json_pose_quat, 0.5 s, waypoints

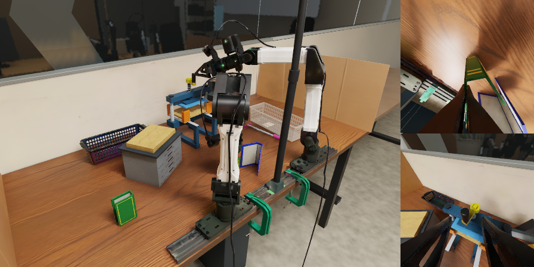R 475 -28 356, 83 42 -37, 45 -89 0, 50. L 150 76 95, -5 5 -100, 66 -75 -7, 3. Camera -414 679 646, 69 -55 -47, -62 -78 -1
{"right": {"position": [0.475, -0.028, 0.356], "rotation": [0.131, -0.805, -0.190, -0.547], "gripper": 0.050}, "left": {"position": [0.150, 0.076, 0.095], "rotation": [0.033, -0.936, -0.351, 0.016], "gripper": 0.003}}

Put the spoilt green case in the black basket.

{"right": {"position": [0.458, -0.073, 0.284], "rotation": [0.070, -0.819, -0.106, -0.559]}, "left": {"position": [0.172, 0.100, 0.179], "rotation": [-0.020, -0.943, -0.331, -0.042], "gripper": 0.000}}
